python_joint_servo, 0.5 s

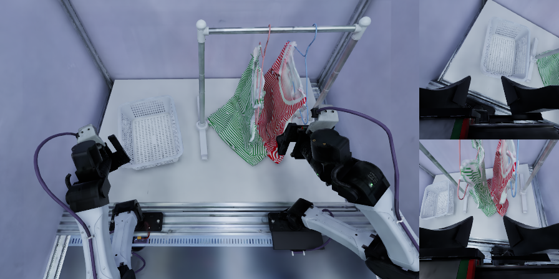R joints 41 41 71 -59 30 25, 184 -234 347, 90 13 -41, 7 -98 -16, 77. L joints 13 30 53 -56 -4 -12, 173 354 255, 80 27 -53, 39 -91 14, 79. Camera -175 3 951, 51 2 -86, 0 -100 -2
right.servo_j([0.724, 0.715, 1.244, -1.035, 0.525, 0.443])
right.gripper.move(0.077)
left.servo_j([0.227, 0.516, 0.917, -0.972, -0.078, -0.211])
left.gripper.move(0.079)

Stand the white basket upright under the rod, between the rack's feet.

right.servo_j([1.152, 0.876, 1.391, -0.841, 1.110, 0.404])
right.gripper.move(0.064)
left.servo_j([0.713, 0.708, 0.801, -0.878, 0.589, 0.075])
left.gripper.move(0.066)
